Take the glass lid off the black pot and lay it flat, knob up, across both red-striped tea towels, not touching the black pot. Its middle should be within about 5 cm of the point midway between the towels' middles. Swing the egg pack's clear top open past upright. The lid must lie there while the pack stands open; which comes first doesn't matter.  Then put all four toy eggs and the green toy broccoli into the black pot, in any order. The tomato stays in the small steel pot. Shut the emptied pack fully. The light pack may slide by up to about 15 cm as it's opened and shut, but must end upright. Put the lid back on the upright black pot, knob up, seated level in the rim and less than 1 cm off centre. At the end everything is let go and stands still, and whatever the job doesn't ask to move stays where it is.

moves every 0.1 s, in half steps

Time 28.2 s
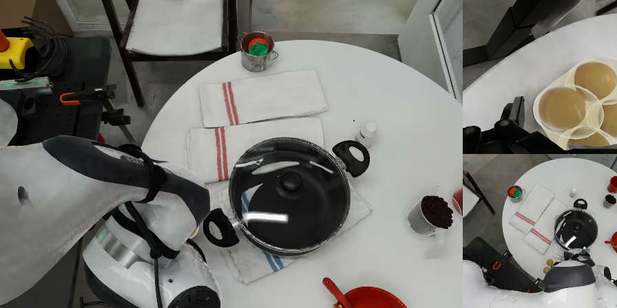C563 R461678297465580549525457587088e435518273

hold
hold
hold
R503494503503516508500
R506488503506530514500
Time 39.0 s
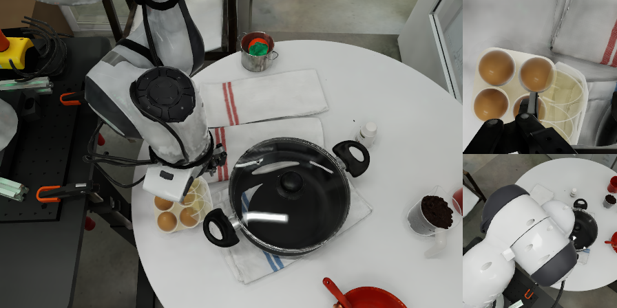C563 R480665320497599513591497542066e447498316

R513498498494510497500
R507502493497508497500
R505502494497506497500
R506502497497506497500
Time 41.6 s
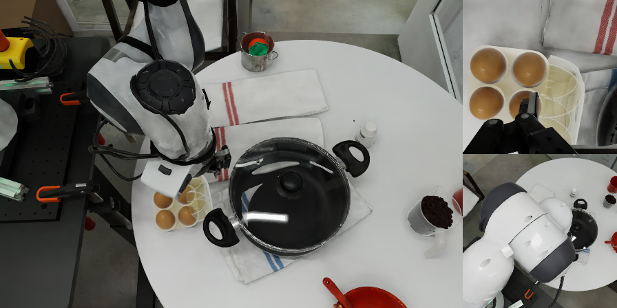C563 R482665319500599511595497530066e447498317

R498500493500526503460
R498500496500516503460
R499500499500508503460
R499500499500506503460
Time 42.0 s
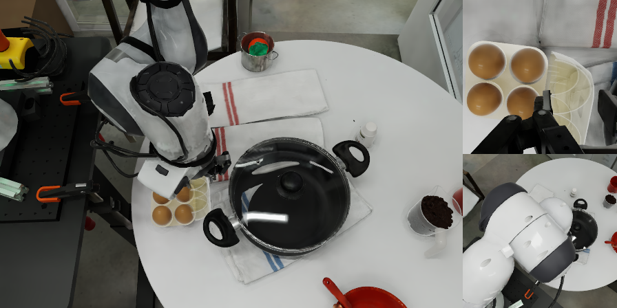C563 R483665319500599511597497523041e448498317

R499500499501504501460
R497498497501502501463
R493498505499488507465
R488496513498474511465
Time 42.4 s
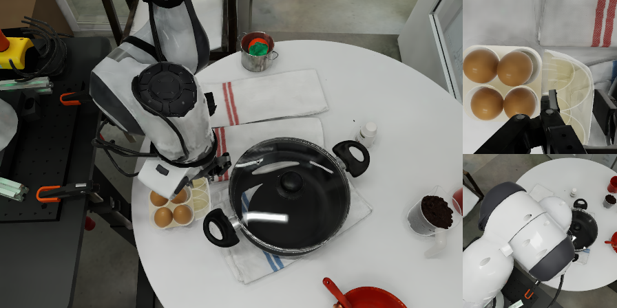C563 R483665319499599510597498522035e448498320

R485496522495462517465
R480498528494454522490
R476500529493452526490
R477500528489454527490
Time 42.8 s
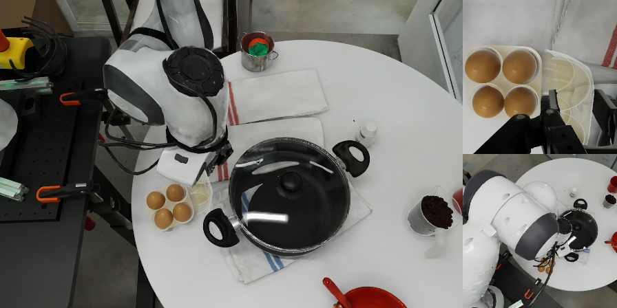C563 R481665323487599506590509542035e448498333

R477500525486456528490
R478504524483456528490
R478508521481460526490
R481512515481464524490
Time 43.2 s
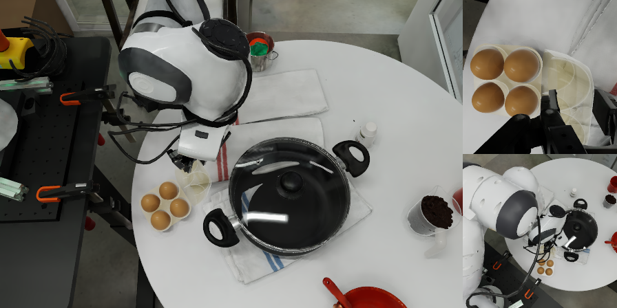C563 R479665328476597496579522558035e447499345

R482512508482470519490
R487510499487478515490
R491510495487486515490
R495510493484490518490
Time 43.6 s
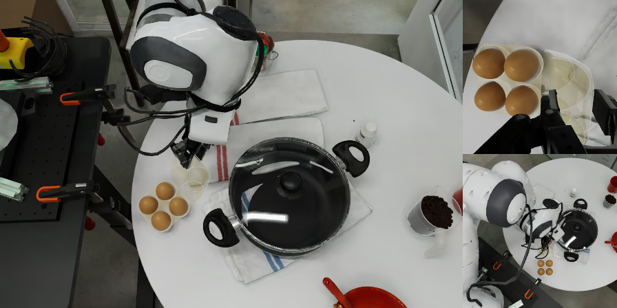C563 R477667331469594486568532566035e447502355

R500510494482492519490
R501510496484494515490
R501508493489496509490
R498506490492498506490
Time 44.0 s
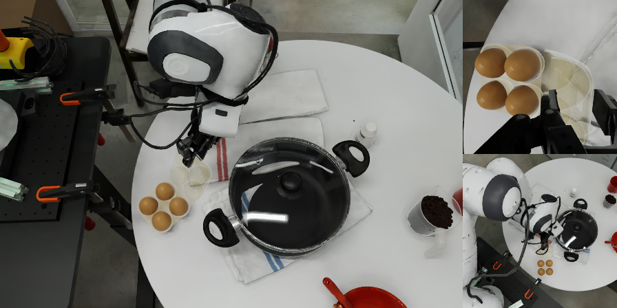C563 R477669332465591480565540565035e447505359

R497500486495498506490
R495496485496498504490
R495494487496498504525
R495496490497500503525
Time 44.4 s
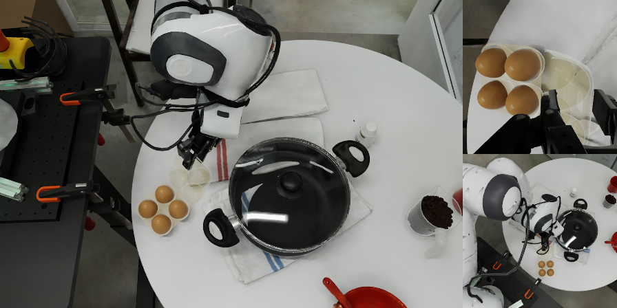C563 R477669331463590478564542565038e447506360

R497498497499500501525
R497498500500500500518
R499498501500500500509
hold
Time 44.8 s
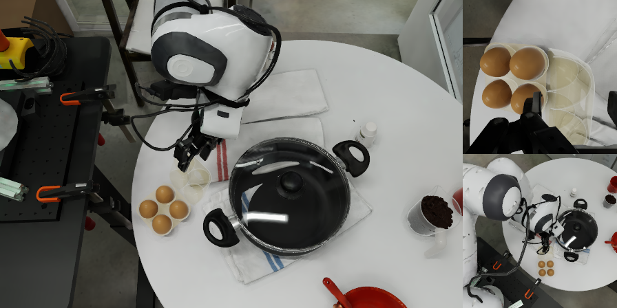C563 R477668330463590477563543565060e447506360

hold
hold
R509452508
R518406513
R537374507506508487513
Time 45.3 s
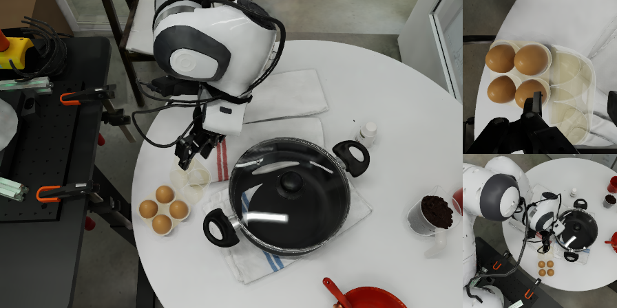C563 R479664330463590476564543564061e445503359

R552356502516514474513
R558376490518518468510
R557404479518518471500
R563432476518516471500
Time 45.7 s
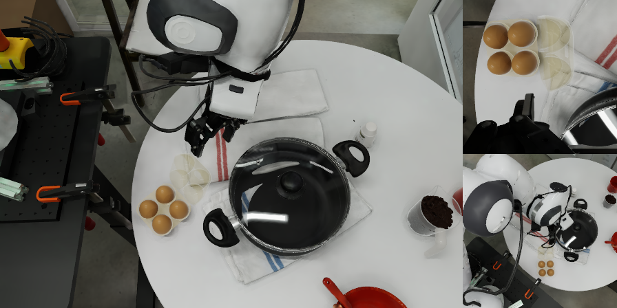C563 R490646328473595484574530560073e438491352

R545462484515510478500
R553482483513508480500
R563494484512506481500
R583498481512506478500
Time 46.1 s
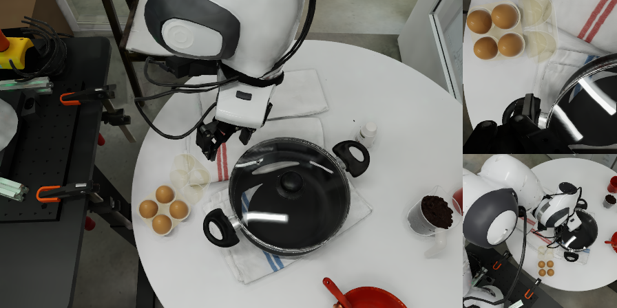C563 R497642324480597489579523557073e436488347

R572502487511504483500
R578508482511504483500
R587514479511504483500
R594518477511504483500
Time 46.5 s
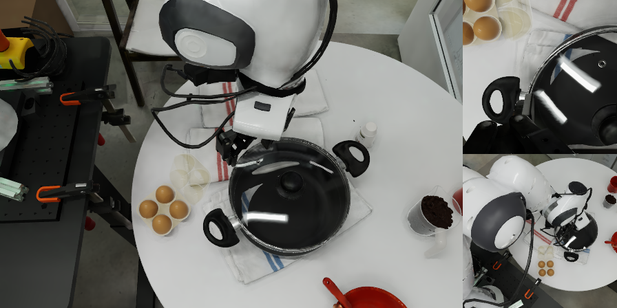C563 R508640321488599494583513554073e439489343

R581520479509502484500
R574520481508502485500
R567520486506500487500
R563518490506500487500
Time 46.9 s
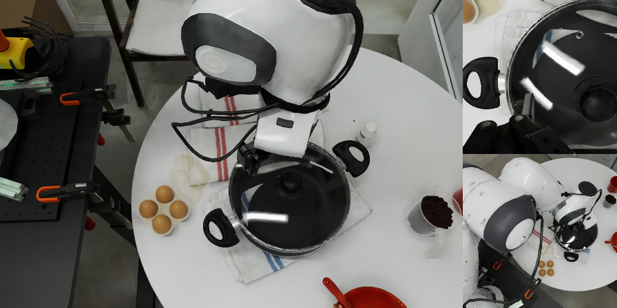C563 R517641317492600497585508552073e443492341

R556518492505500488500
R549516494505500488500
R542516495505498488500
R538516497504498490500
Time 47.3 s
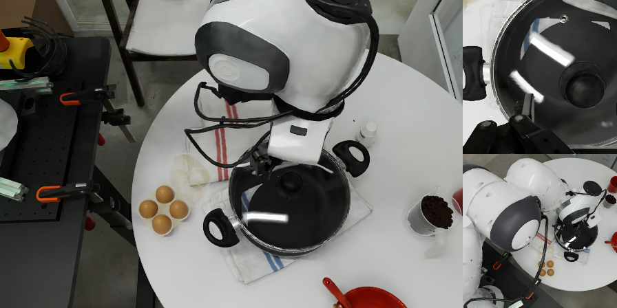C563 R522641315495600498586505550073e445494339

R535514497504498490500
R534514498505498491500
R534514498505498491500
R528514499505498491500
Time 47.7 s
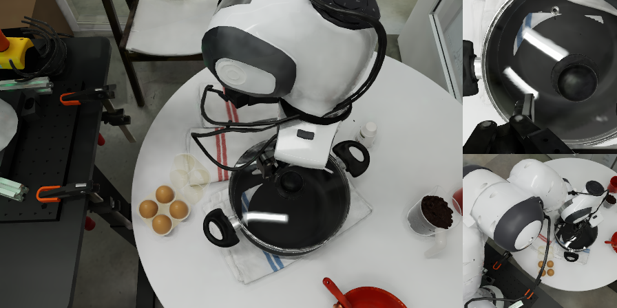C563 R525641314497600499587503550073e446495339

R524514500504498493500
R519514503504498493500
R514514505503496494500
R514514505503496494500
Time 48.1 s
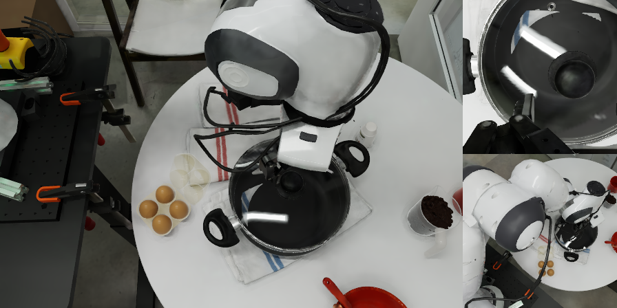C563 R526641314497600499587503550073e446496338

R514512505503496494500
R511512502503498494500
R508508500
R504504498
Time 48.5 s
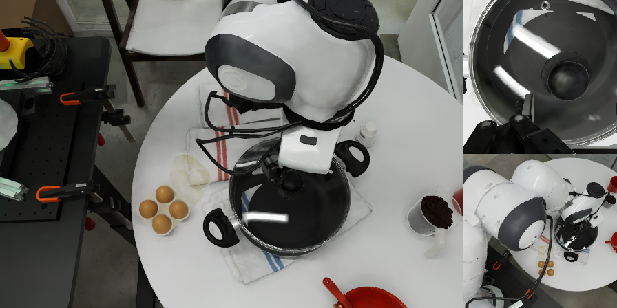C563 R527643314499600500586500550073e447497338

hold
hold
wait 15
R499518501
R500538500
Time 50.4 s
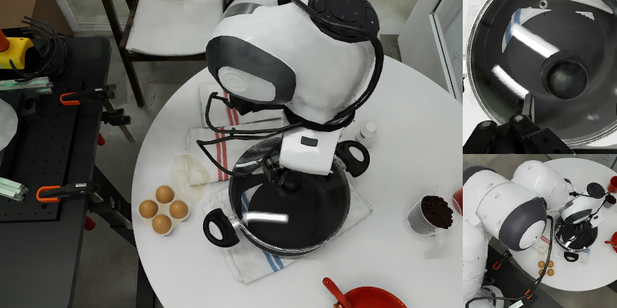C563 R528643315500600501586500550073e448498338

R500540500
R501552496
R504554493
R507554493
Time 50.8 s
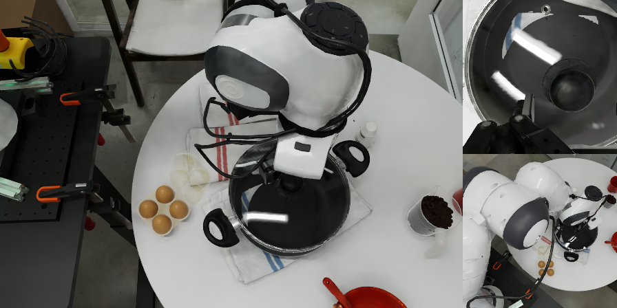C563 R527648315500600501587500550073e449499338

R511546494
R514542494
R515538495
R515536495
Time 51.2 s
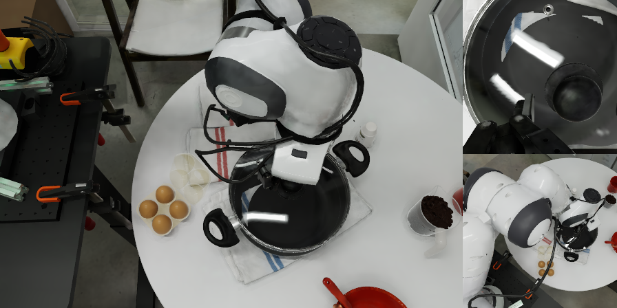C563 R526653315500600501587500550073e451503338

R514536494
R514536494
R513532495
R513526495
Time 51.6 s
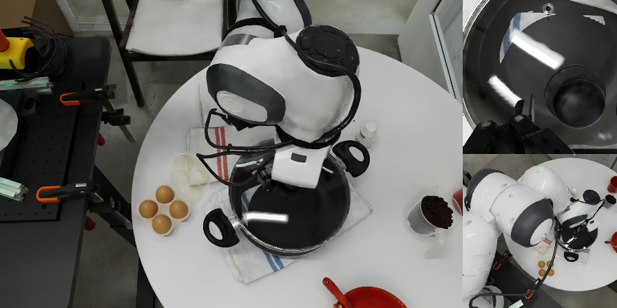C563 R527655315500600501587500550073e453504337

R513520495
R513516495
R513514495
R510514495500498500460
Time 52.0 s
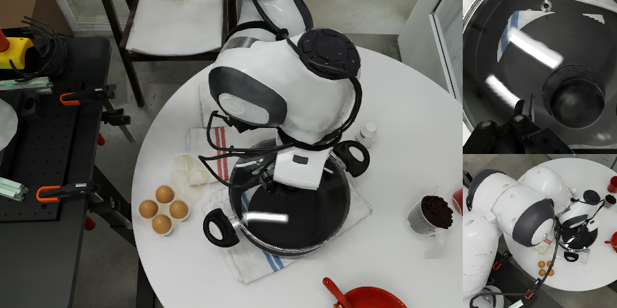C563 R527656315500600501586500550071e453506337

R506510497500498500460
R504508498500498500460
R503502500500500500460
R500500500500500500460
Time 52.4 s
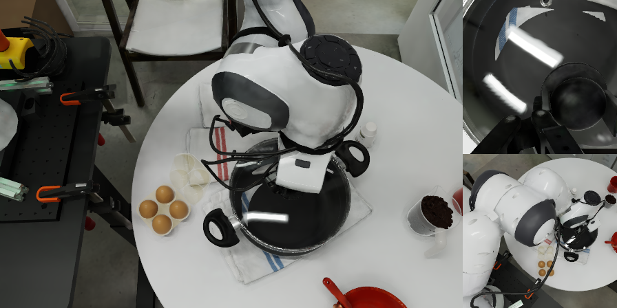C563 R528658314500600501586500551046e454507337

R499498501500500500460
R499498501500500500460
R499498501500500500460
R496490502
R493482502
R492466503
R490450502
R490412520500504500490
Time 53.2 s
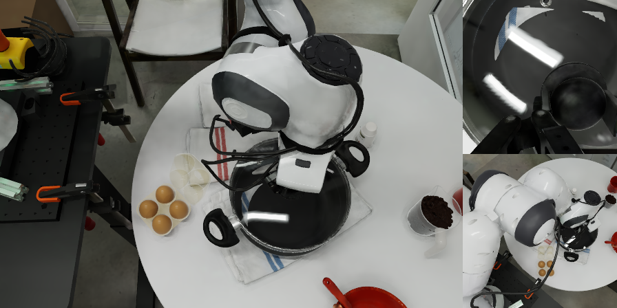C563 R528657314500600501586500551046e454506337

R489378536500508500490
R477386563499514501490
R464408587500520503490
R448438599499524504490
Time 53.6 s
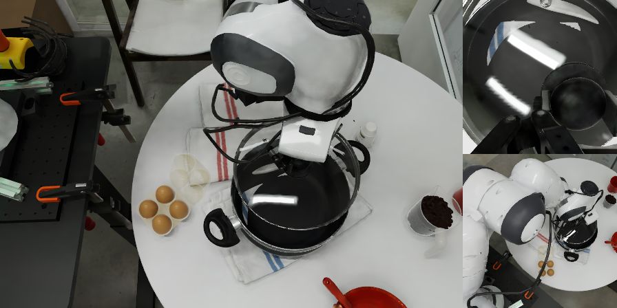C563 R530647323502600501589497546046e449500342

R448462572497520506490
R448472566497520506490
R453474563499522504490
R457472571499524501490
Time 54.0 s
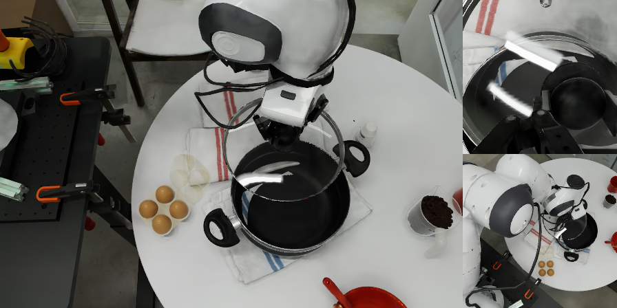C563 R524647335500600501592500539046e446498348

R466468555499520501490
R466466561499522499490
R466466567499524499490
R462466577499526499490
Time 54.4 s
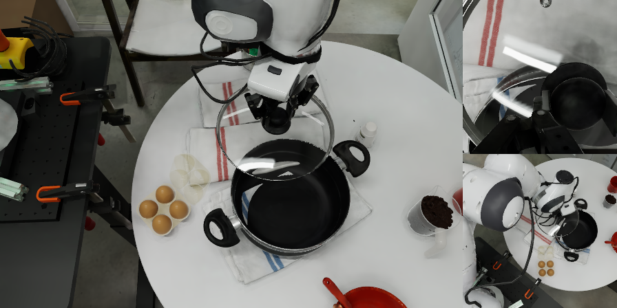C563 R521648346499600501595501531046e444497353

R467466560499522499490
R468468565500522497490
R466468567500524497490
R465470574500526497490
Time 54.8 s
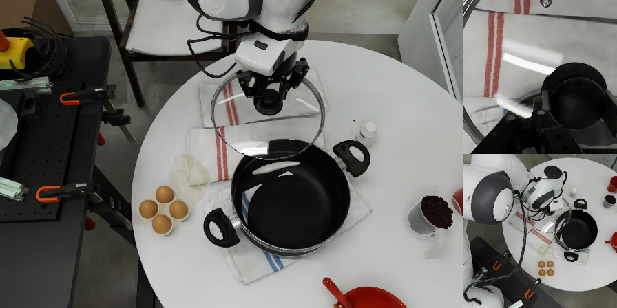C563 R518648358499600501597501523046e441497359

R470468557499520499490
R469474561499522499490
R469480564499524499490
R466486572500526497490
